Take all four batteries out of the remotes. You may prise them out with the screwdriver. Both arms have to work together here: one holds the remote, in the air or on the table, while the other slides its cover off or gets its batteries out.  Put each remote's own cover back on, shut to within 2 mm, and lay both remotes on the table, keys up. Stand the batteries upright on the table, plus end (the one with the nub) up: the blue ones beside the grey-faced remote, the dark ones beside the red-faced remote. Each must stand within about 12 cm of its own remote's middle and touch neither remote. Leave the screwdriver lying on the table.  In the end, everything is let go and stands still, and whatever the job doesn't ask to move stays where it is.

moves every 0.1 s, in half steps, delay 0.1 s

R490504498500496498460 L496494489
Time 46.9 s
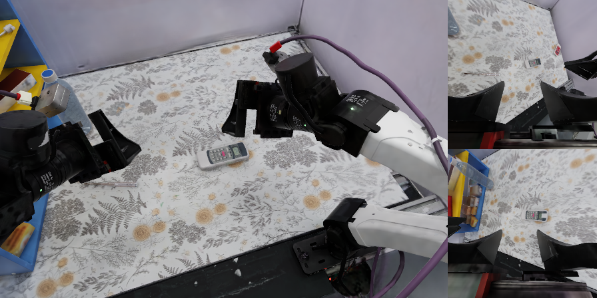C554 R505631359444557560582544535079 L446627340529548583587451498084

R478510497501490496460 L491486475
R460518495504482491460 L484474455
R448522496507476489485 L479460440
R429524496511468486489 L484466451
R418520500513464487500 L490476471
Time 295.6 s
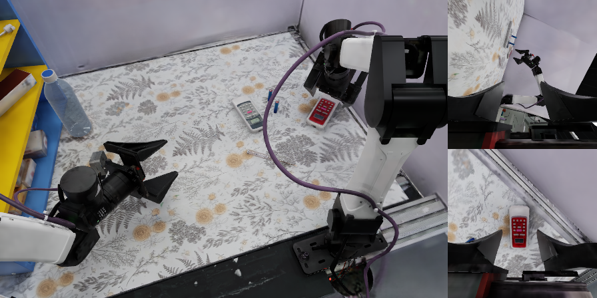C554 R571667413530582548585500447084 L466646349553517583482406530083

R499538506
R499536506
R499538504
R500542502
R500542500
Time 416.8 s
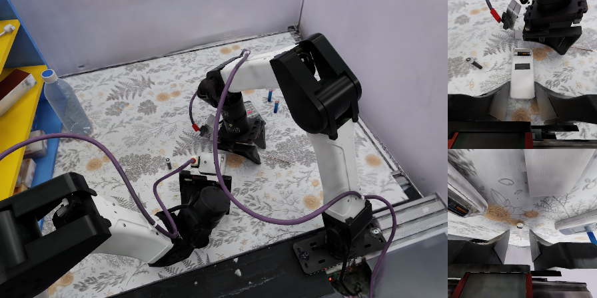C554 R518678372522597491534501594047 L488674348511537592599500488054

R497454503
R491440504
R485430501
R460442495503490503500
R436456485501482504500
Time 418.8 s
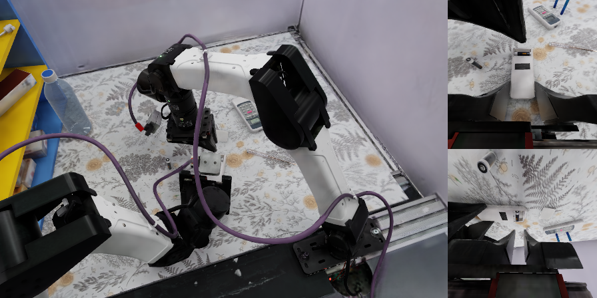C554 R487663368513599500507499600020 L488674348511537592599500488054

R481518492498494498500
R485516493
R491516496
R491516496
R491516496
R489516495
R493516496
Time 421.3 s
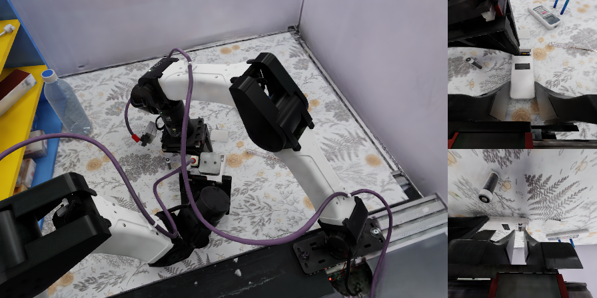C554 R485672367518598497509501600020 L488674348511537592599500488054

R519524498502504492500
R517518498501504494500
R516514500502504492500
R519514498502504492500
R516508500502504492500
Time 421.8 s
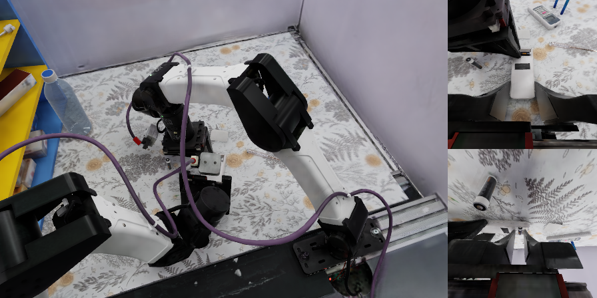C554 R485674367519598497509501600020 L488674348511537592599500488054

R513506499501504494500
R513506499
R511506498
R511506498
R511506498
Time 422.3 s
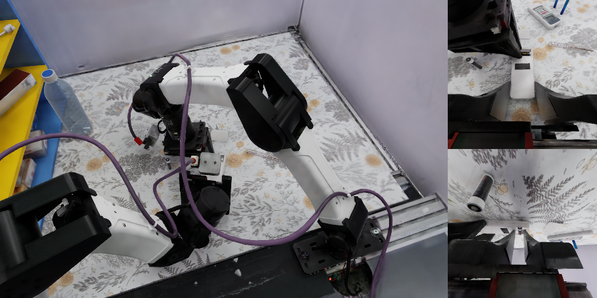C554 R486674367519598498511500599020 L488674348511537592599500488054

R511506498
R509506498
R509506498
R509506498
R509506498
R509506498
R509506498
R509506498
R509506498498500498480
R509506498498500498480
R506506499498500498488
R505502497496500499493
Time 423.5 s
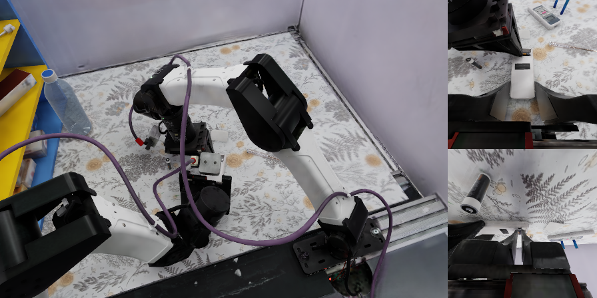C554 R486675367520598499511499599008 L488674348511537592599500488054

R505500497496500499493
R505500497496498499493
R505500497
R505500497
R505500497
R505500497
R505500497
R504500499
R504500499
R504500499
R504500499
R504500499
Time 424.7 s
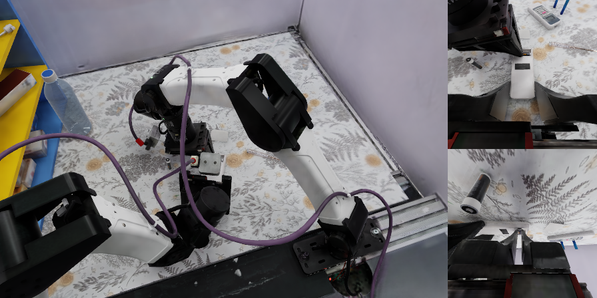C554 R486675367520598498510500599008 L488674348511537592599500488054

R504500499
R504500499
R504500499
R504492499
R504484499
R504470499
R504456499
R500436498
R494416499
R479422501499498514493
R468436507497492530493
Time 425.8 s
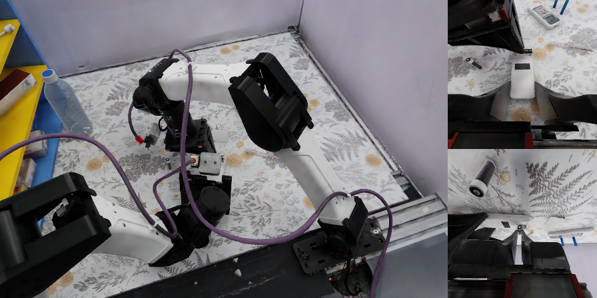C554 R487668366522597495510503599008 L488674348511537592599500488054

R459456507494486544493
R450454511495484556493
R437454516497482565493
R424456520499480569493
R416460520498478571493
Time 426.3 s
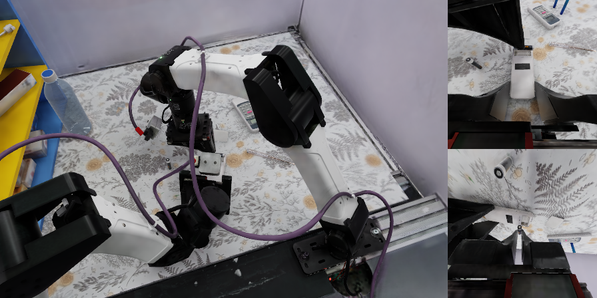C554 R485666366501599485499515599008 L488674348511537592599500488054

R414464519498478571493
R412464517498478573493
R412458519499478576493
R407454520499478578493
R407448522499478578493
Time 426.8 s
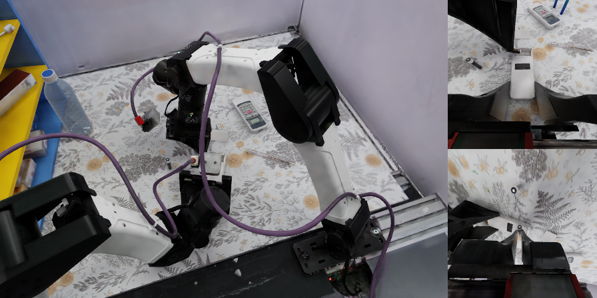C554 R479668366477594475486522596008 L488674348511537592599500488054

R405446521499478578493
R408444518499478578493
R410442516499476578493
R410440516499476578493
R410438516499476578493
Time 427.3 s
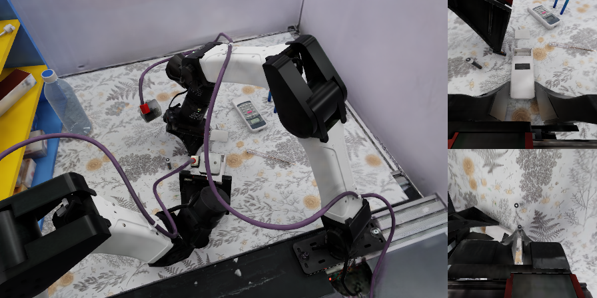C554 R471667367453580463469524592008 L488674348511537592599500488054

R412442515497476577493
R417448512495476575493
R420456510494476572493
R426464510492476570493
R430464509492476572493
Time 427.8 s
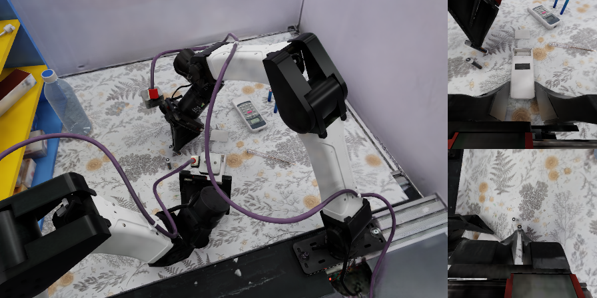C554 R462665368434558452453517586008 L488674348511537592599500488054

R434460510492476572493
R436456510493476574493
R440468511498480563493
R441474515503486552493
R445474518507490543493
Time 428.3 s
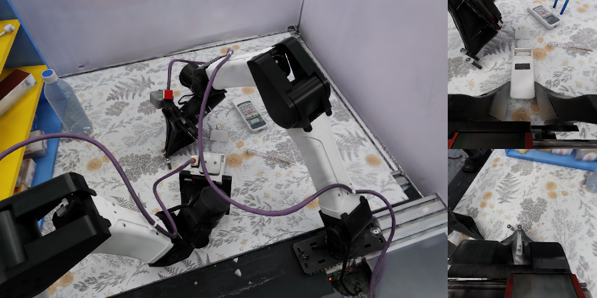C554 R458669367427534441441513580008 L488674348511537592599500488054

R448474521510492537493
R454478520510494529493
R461484520511496523493
R465490517512496519493
R469494518513498515493
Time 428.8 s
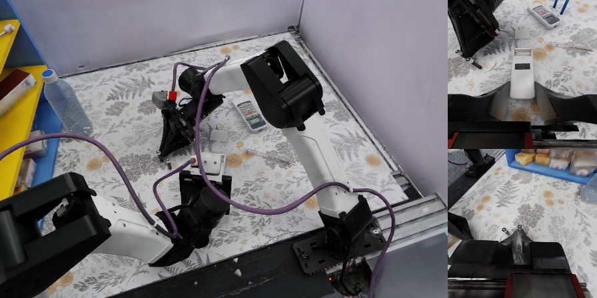C554 R454669368425525439439507579008 L488674348511537592599500488054

R472500516511498513493
R474506515512498511493
R476508513510498509493
R477508511511498507493
R479508512511498505493
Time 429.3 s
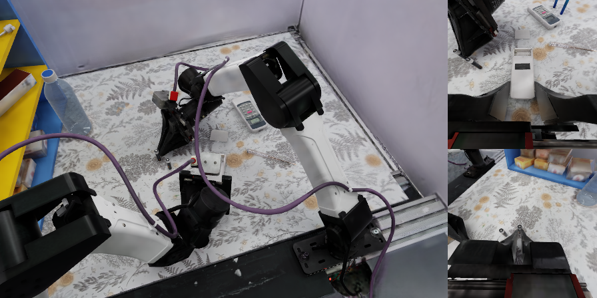C554 R453669368424522439438504578008 L488674348511537592599500488054

R481508512511500505493
R481508512512500503493
R481508512512500503493
R484508509508500502493
R486506507506500499493
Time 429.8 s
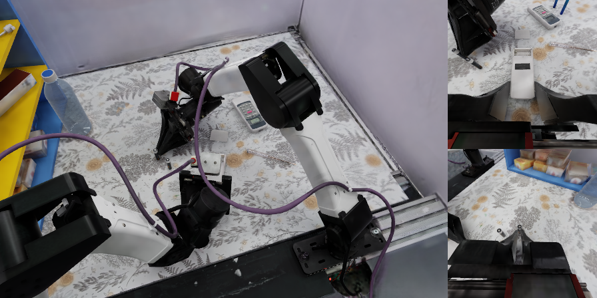C554 R452669369424521439438500578008 L488674348511537592599500488054

R490506506
R494506507
R497506503
R500506500
R502506500
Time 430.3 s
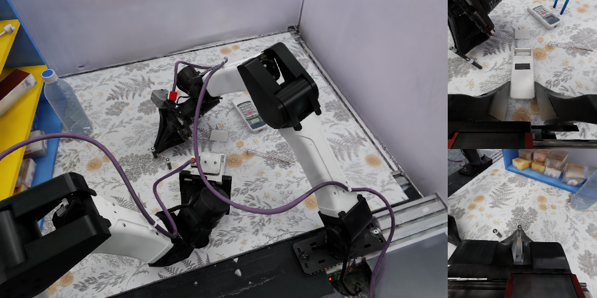C554 R451669370423522439438499578008 L488674348511537592599500488054

R502506500
R502506500
R502506500
R502506500
R502504500
R502504500
R502504500
R502504500500500498531
R502504500500500498531
R502502498500500498527
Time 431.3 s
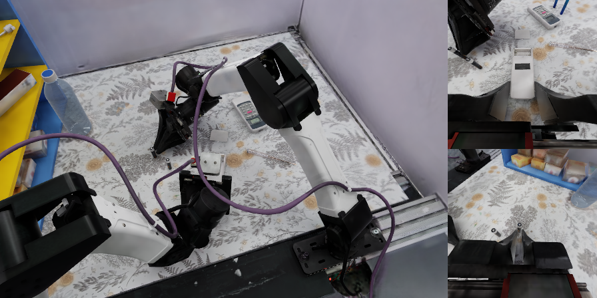C554 R452674372424529442439500579036 L488674348511537592599500488054

R496468491495496511500
R495466493497496512500
R495466493495496511500
R495468493495496511500
R495468493496498509500
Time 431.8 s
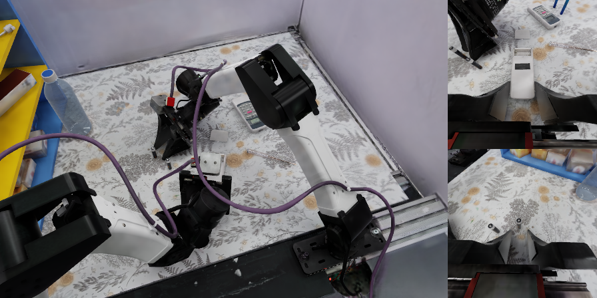C554 R452674371424528441439501579037 L488674348511537592599500488054

R493468494496498509500
R493470496498498510500
R494472499498498510500
R496474501500500508500
R495480503
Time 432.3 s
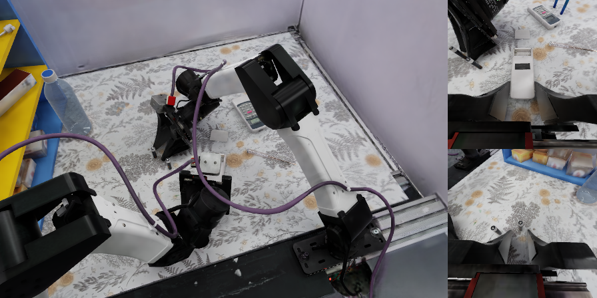C554 R451672370424525440438501578037 L488674348511537592599500488054

R497486503
hold
R502510498
R505516497
R505516497
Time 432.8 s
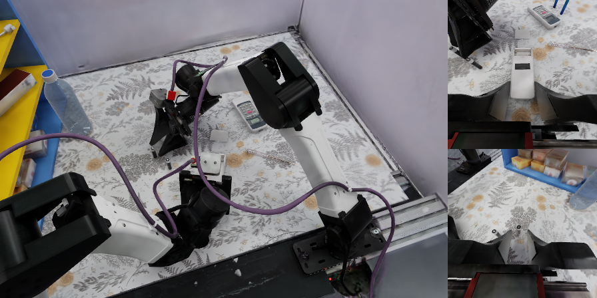C554 R451669371423523440438498578037 L488674348511537592599500488054

R505514497
R502510498
R502510498
R502508500
R502508500
R500508500
R500500500
R502492500
R502478500
R502462500
R503446503
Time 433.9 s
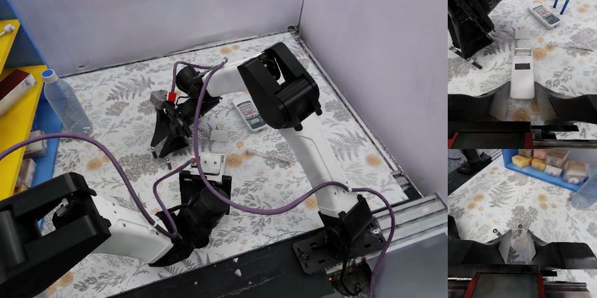C554 R451670370424523440438500578037 L488674348511537592599500488054

R505428507
R507426514504506499500
R506432518505512497500
R510448519502520492529
R514468522497526487529
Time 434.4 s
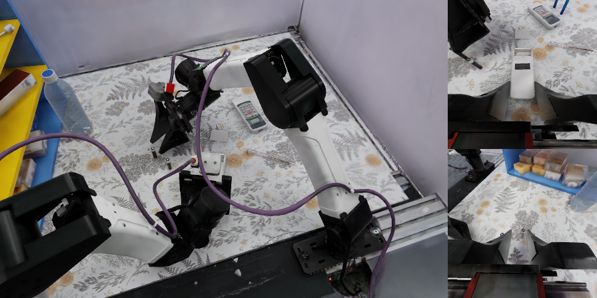C554 R453661368423524441440504580045 L488674348511537592599500488054

R514484528496530483521
R510488537498534483500
R513490544497540479500
R516486547495546476500
R519486553496550474500
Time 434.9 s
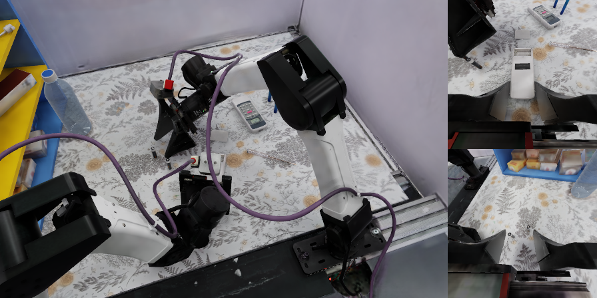C554 R456662368418530451454518587066 L488674348511537592599500488054

R522488556496554474500
R524490557496556474500
R526494555494556474500
R526494555494558472500
R528494558494558472500
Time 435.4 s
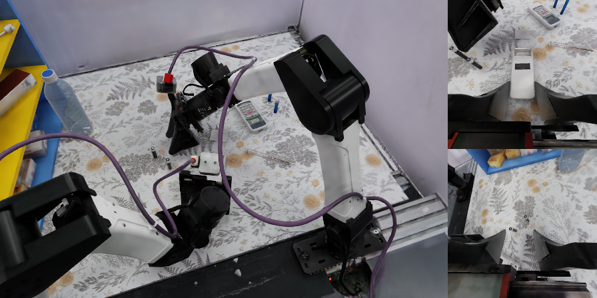C554 R461662372415544472486532594066 L488674348511537592599500488054

R530496556494558472500
R532496557494558472500
R535498555492558472500
R537500554492558472500
R540502550491558469500
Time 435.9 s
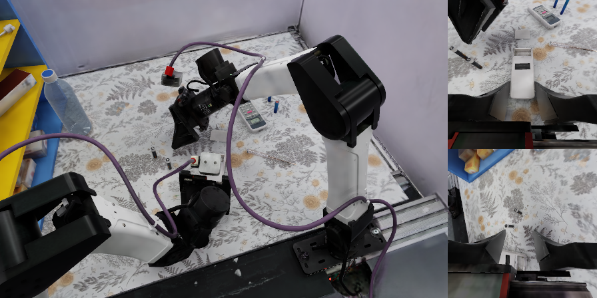C554 R465662376417556490515538591066 L488674348511537592599500488054

R545504547489558469500
R545504545489558467500
R545500545491558467500
R543496547491558467500
R540490548493558470500
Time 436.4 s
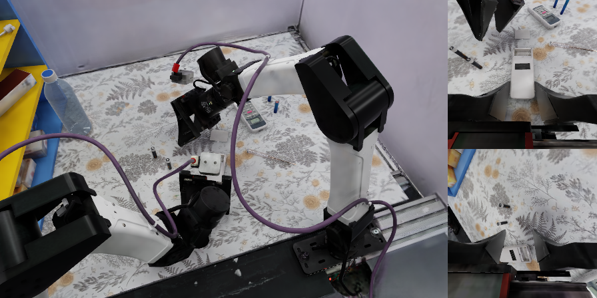C554 R473666378430571505548541577066 L488674348511537592599500488054

R536482551496558470500
R533478553498556471500
R531478552498556471500
R532480550496554470500
R534486547495554470500
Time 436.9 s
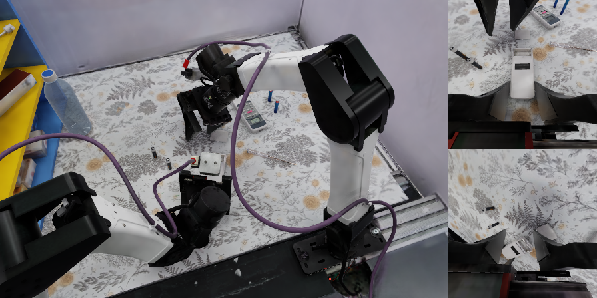C554 R479666383447583516574536556066 L488674348511537592599500488054

R537496543493554468500
R541506538490556465500
R543514535488556462500
R545514535488556462500
R545510535490554463500
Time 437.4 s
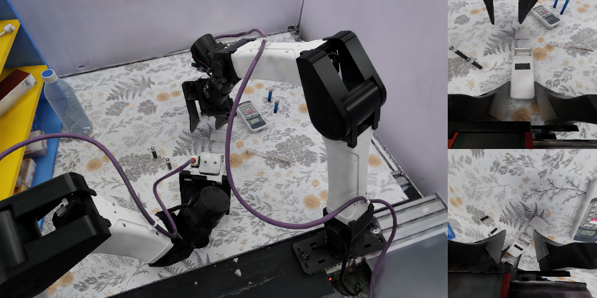C554 R484665386467592521592526529066 L488674348511537592599500488054

R537508529495540470500
R537506527496538472500
R537506525496536472500
R537504529496536472500
R536504533498534473500
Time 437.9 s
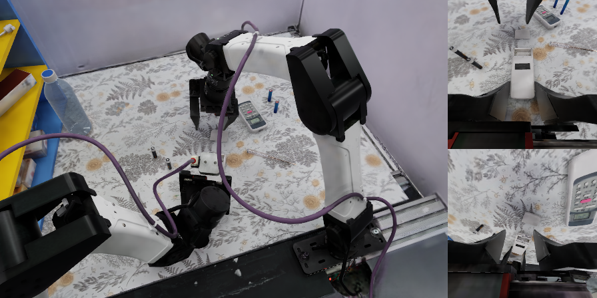C554 R487666388483597518598515509066 L488674348511537592599500488054

R538506531498534473500
R540506530498534473500
R538506529499530475500
R535504528501524478500
R533502528504516482500
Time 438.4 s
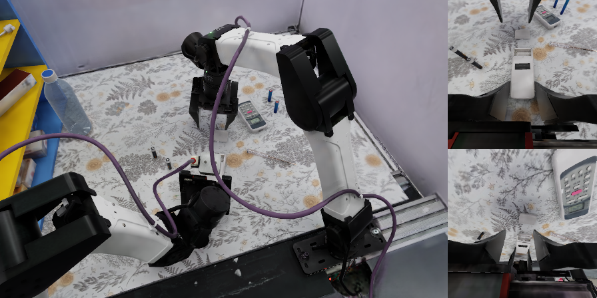C554 R489667389494599515600507494066 L488674348511537592599500488054

R529500527506512485500
R526500529507508487500
R524500530509508490500
R522500530509506490500
R519500527508506492500
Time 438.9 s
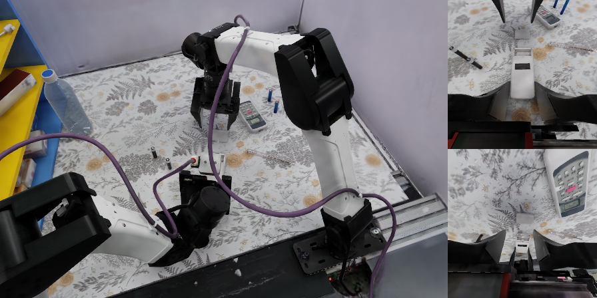C554 R491667390499599516599503490066 L488674348511537592599500488054

R512500519506504493500
R506502510503502495500
R502500502
hold
hold
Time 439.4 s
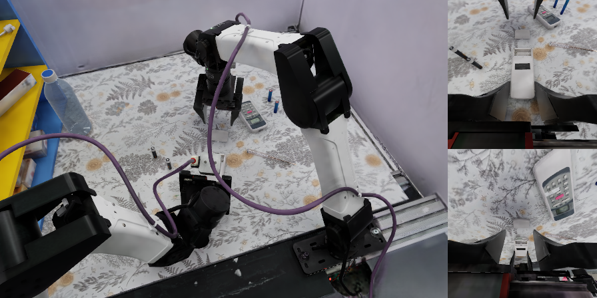C554 R493667392502598518599500489066 L488674348511537592599500488054

hold
hold
R497500497
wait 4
R500512500500502502500
R502526500500504502500
R504536501
R506544499
R507546497498504500500
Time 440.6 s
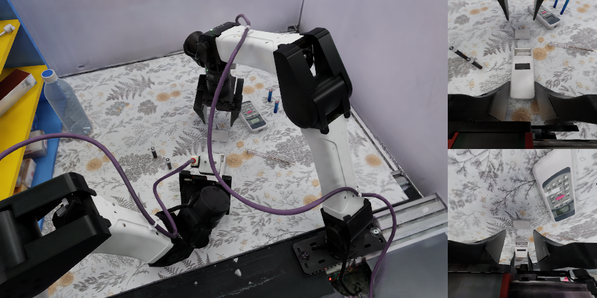C554 R493669393502598518599500488066 L488674348511537592599500488054

R506538499
R507536497
R507534497
R507536497
R509538498
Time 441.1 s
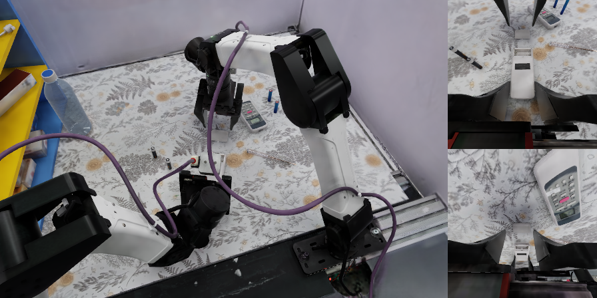C554 R492673393501598519599501487066 L488674348511537592599500488054

R509538496
R509532496
R510526494
R509522496
R509520496
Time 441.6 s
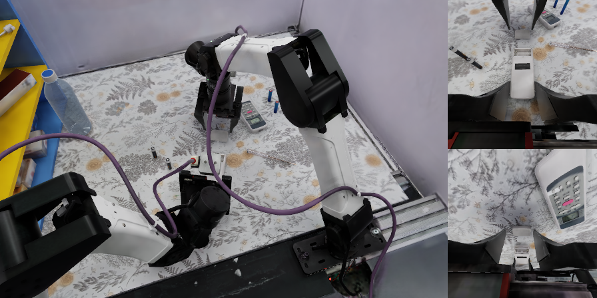C554 R492675393501598519599501487066 L488674348511537592599500488054

R510520494
R510520494
R510518494
R507512497
R504504501
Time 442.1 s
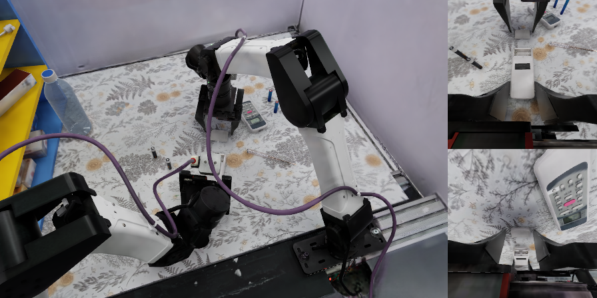C554 R493677392503598517599500486066 L488674348511537592599500488054

hold
hold
hold
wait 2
R500498498500500500494
R500498498500500500494
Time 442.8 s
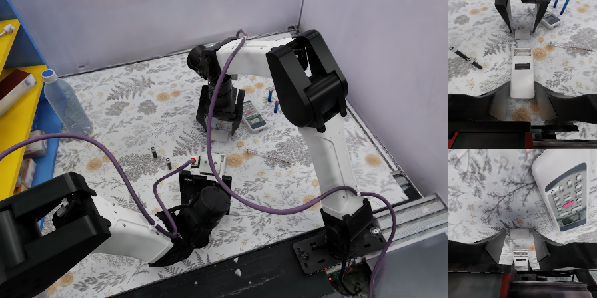C554 R494677392502598517599500486065 L488674348511537592599500488054

R500498498500500500488
R500498498500500500488
R500498498500500500488
R500498500500500500488
R498498500500500500489
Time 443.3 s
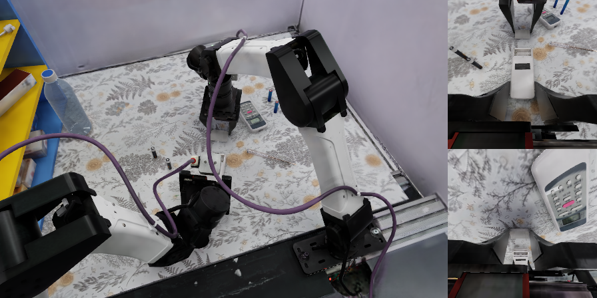C554 R494677392503598517599500486046 L488674348511537592599500488054

R498498500500500500492
R500498500500500500493
R500498500500500500494
R498498500500500500504
hold
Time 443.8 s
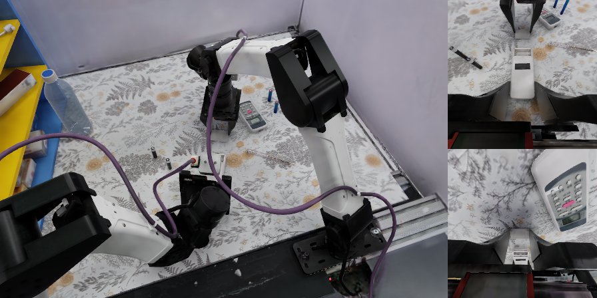C554 R494677392503598517599500486046 L488674348511537592599500488054

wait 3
R498478502
R498456502
R498436502
R497416503
R492430480497498503500
R492448453490498506500
R491464432486496507500
